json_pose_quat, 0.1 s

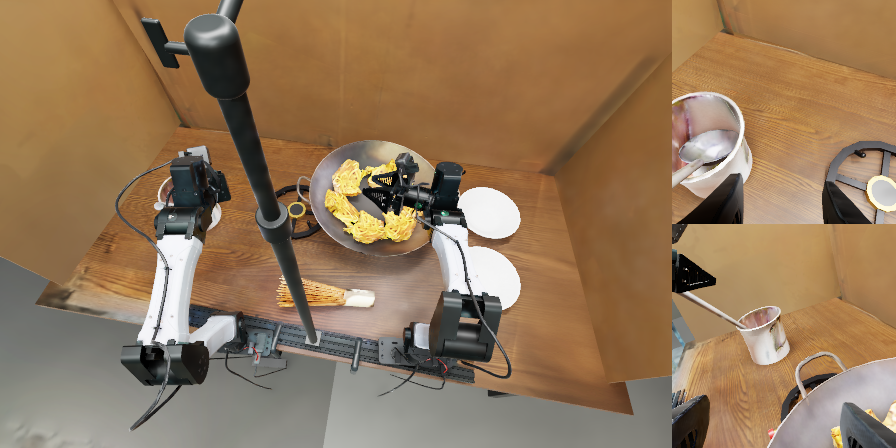R 339 -103 338, 34 93 -11, 89 -36 -28, 62. L 328 303 352, 82 27 -51, 32 -95 2, 34. Camera -164 -45 984, 51 3 -86, 6 -100 0
{"right": {"position": [0.339, -0.103, 0.338], "rotation": [0.457, -0.665, -0.333, -0.488], "gripper": 0.062}, "left": {"position": [0.328, 0.303, 0.352], "rotation": [0.074, -0.856, -0.144, -0.491], "gripper": 0.034}}

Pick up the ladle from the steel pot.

{"right": {"position": [0.333, -0.064, 0.349], "rotation": [0.458, -0.642, -0.369, -0.492]}, "left": {"position": [0.304, 0.305, 0.374], "rotation": [0.037, -0.823, -0.160, -0.543]}}
